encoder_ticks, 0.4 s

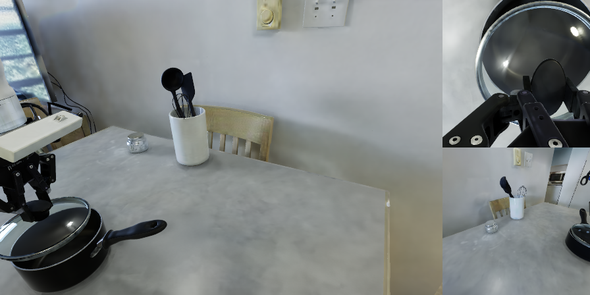R joints 3 -7 3 -154 2 146 -105, 403 40 143, -1 0 -100, -95 -30 1, 37. Camera 287 -469 443, 75 48 -46, 51 -86 -6
2085,1963,2079,295,2072,3709,854,37

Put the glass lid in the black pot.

2085,1986,2081,286,2070,3752,860,0
